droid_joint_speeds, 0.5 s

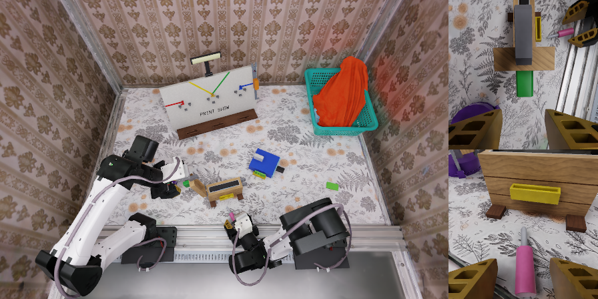R joints 107 107 27 17 66 62, 63 -8 19, 81 46 -37, 49 -87 -1, 44. L joints -24 51 56 -75 23 49, 132 181 196, 14 -48 -86, -96 -26 -1, 35. Camera -165 4 949, 49 2 -87, 0 -100 -3

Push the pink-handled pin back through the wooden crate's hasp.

[0.00, -0.01, 0.00, -0.02, -0.01, 0.00, 0.53, 0.00, 0.00, 0.00, 0.00, 0.00, 0.00, 0.62]
